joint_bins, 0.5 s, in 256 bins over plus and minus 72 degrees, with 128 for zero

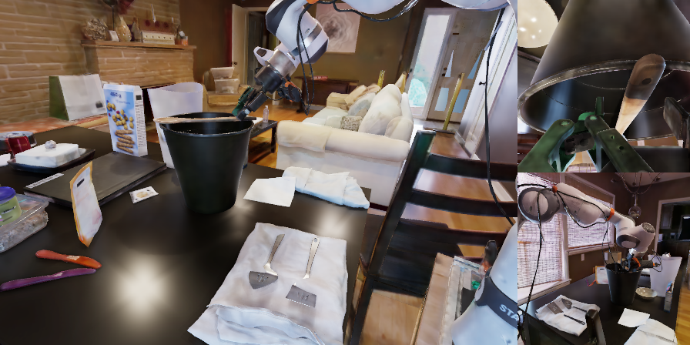R joints -25 26 2 -91 46 118 -99, 711 -146 290, 38 54 -75, -81 58 1, 60. Camera 157 500 479, 53 -74 -41, -80 -60 4

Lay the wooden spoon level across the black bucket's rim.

126 125 127 128 127 125 128 180
